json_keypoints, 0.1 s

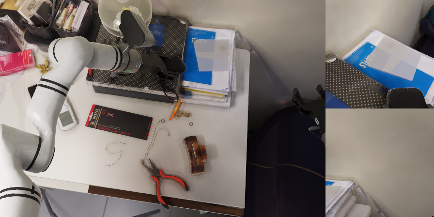R 523 -319 125, 92 26 -29, 27 -96 -1, 62. L 557 64 116, 38 -59 -71, -82 -58 4, 55. Camera 121 27 889, 37 5 -93, 13 -99 0
{"right": {"points": [412.8, -350.9, 160.0, 512.1, -279.9, 125.7, 534.5, -358.7, 125.2]}, "left": {"points": [511.7, 134.5, 201.3, 526.8, 42.1, 117.4, 588.2, 85.5, 114.4]}}

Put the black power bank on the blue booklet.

{"left": {"points": [515.9, 125.9, 223.5, 548.9, 45.0, 139.4, 576.9, 64.7, 138.4]}}
